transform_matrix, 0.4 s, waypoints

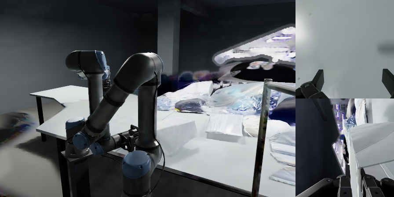R 267 -39 178, 100 -2 0, 0 -1 -100, 14. L 397 606 191, 0 0 -100, -99 -10 0, 88. Camera -476 -927 674, 64 73 -24, 75 -66 0
right matrix: -0.017 0.001 1.000 0.267 -1.000 -0.006 -0.017 -0.039 0.006 -1.000 0.001 0.178; gripper: 0.014
left matrix: 0.104 -0.995 -0.001 0.397 -0.995 -0.104 -0.003 0.606 0.003 0.002 -1.000 0.191; gripper: 0.088

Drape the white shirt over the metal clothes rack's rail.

right matrix: -0.164 -0.004 0.986 0.312 -0.986 -0.003 -0.164 -0.069 0.004 -1.000 -0.004 0.328; gripper: 0.000
left matrix: 0.105 -0.995 -0.002 0.397 -0.995 -0.105 -0.003 0.606 0.003 0.002 -1.000 0.191
